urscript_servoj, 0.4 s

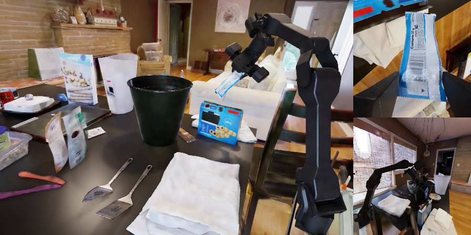R joints -42 112 128 -68 -2 -123, 367 -320 319, 49 -38 -79, 84 -3 54, 39. Camera 79 498 476, 54 -74 -41, -80 -60 4
servoj([-0.7295, 1.9545, 2.2296, -1.1815, -0.0405, -2.1382])
rq_move(139)

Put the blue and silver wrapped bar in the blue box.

servoj([-0.6262, 2.0051, 2.2344, -1.1728, 0.1673, -2.2147])
rq_move(172)
